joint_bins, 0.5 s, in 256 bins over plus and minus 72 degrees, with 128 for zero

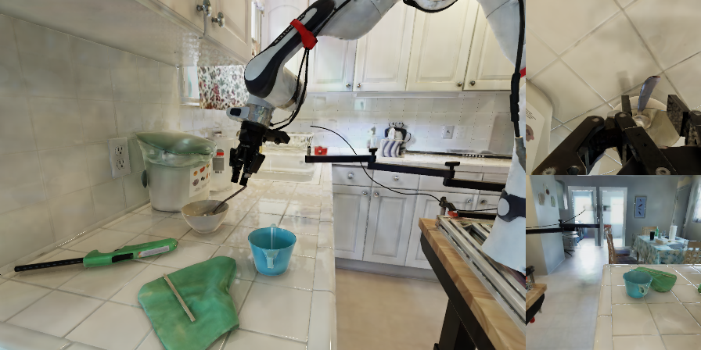R joints -15 28 4 -108 29 142 -90, 662 -74 116, 19 29 -94, -83 56 0, 41. Camera 402 618 311, 25 -94 -23, -96 -27 1

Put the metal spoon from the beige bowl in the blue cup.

129 137 130 131 129 135 127 115
